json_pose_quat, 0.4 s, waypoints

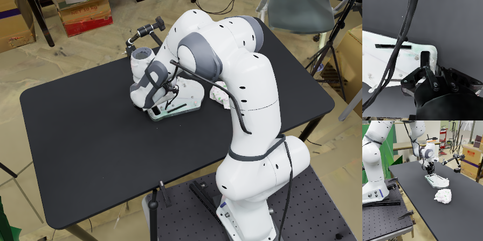R 523 190 17, 0 1 -100, -17 98 1, 22. Camera -218 303 1100, 50 -18 -85, -33 -94 0
{"arm": {"position": [0.523, 0.190, 0.017], "rotation": [0.002, 0.087, -0.996, -0.003], "gripper": 0.022}}

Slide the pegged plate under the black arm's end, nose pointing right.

{"arm": {"position": [0.526, 0.192, 0.016], "rotation": [0.002, 0.087, -0.996, -0.001], "gripper": 0.000}}
